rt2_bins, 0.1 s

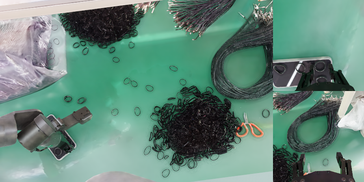R 471 -332 213, 78 20 -59, 26 -97 2, 72. L 172 308 27, 6 -4 -100, -51 -86 0, 34. Camera 123 37 896, 33 10 -94, 30 -95 0

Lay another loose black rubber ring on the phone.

0 128 128 128 128 128 128 0 135 123 131 128 128 128 112
